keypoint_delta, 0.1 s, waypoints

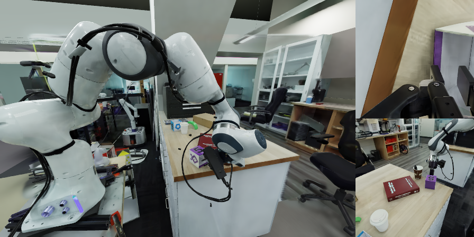R 144 429 569, -41 71 58, -39 -71 59, 22. Camera 455, -1 28 96, 100 2 0

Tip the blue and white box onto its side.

R514456479502502501499495506
